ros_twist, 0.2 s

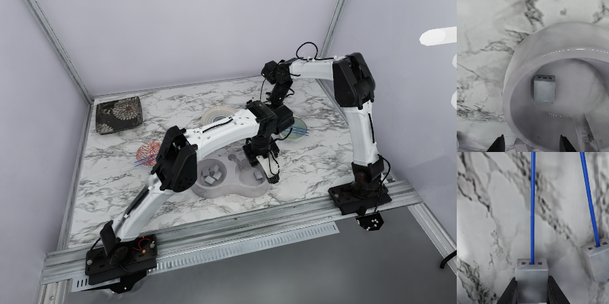R 413 -217 32, 5 21 -98, 98 -21 0, 23. L 162 -84 87, 7 -13 -99, -8 99 -13, 45. Camera -263 151 768, 58 -16 -80, -27 -96 0

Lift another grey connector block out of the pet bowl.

right_twist: {linear: {x: -0.002, y: -0.005, z: -0.007}, angular: {x: -0.02, y: 0.02, z: -0.03}}
right_gripper: {position: 0.009}
left_twist: {linear: {x: -0.003, y: 0.004, z: -0.004}, angular: {x: 0.04, y: 0.01, z: -0.01}}
left_gripper: {position: 0.046}
